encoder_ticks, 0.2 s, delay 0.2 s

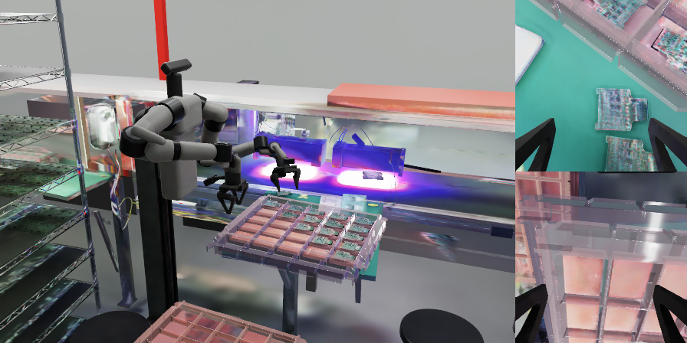R joints -25 79 -33 -139 -36 -45 -77, 307 -186 140, 2 -3 -100, 1 100 -3, 89. L joints 26 25 15 -145 -31 43 -85, 402 194 80, 38 -54 -75, -82 -57 -1, 79. Camera 909 -1596 833, -32 88 -34, 94 34 0
1759,2950,1670,471,1635,1535,1174,89,2344,2331,2223,397,1696,2540,1084,79

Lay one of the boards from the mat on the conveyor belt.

1759,2950,1670,471,1635,1535,1174,89,2429,2324,2259,415,1784,2433,1145,78
